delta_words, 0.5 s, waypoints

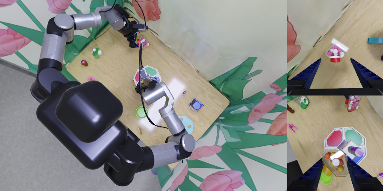R 4 1106 211, -22 90 38, 93 8 36, 67. L -27 1149 520, 50 86 -3, -5 0 -100, 102. Camera 1235, 0 99 13, 100 0 0

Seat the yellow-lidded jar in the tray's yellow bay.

R left 2 down 4 near 3 tipaway 6 tipright 3 close 40 L right 0 open 1
